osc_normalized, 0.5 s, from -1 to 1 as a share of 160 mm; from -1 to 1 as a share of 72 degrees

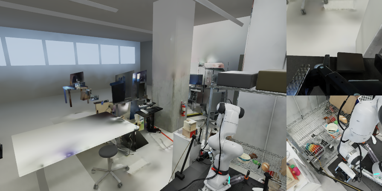R 177 304 24, -8 73 -68, 99 10 0, 74. Camera -1171 -425 1085, 59 77 -24, 79 -61 0

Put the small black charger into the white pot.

[0.002, -0.001, -0.001, -0.002, 0.000, 0.000, 0.73]
